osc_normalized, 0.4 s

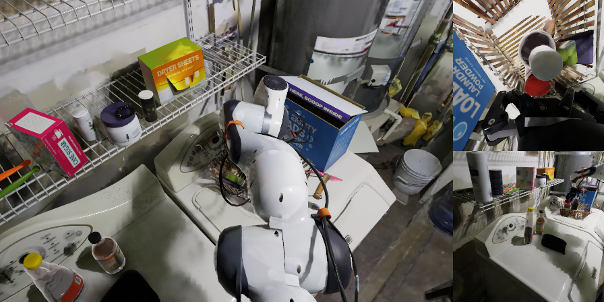R 597 -552 123, 22 -4 -98, 26 96 2, 88. Camera 138 -9 908, 48 -45 -75, -68 -73 0

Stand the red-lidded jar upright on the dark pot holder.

[0.000, -0.005, -0.005, -0.001, -0.008, 0.003, -0.08]
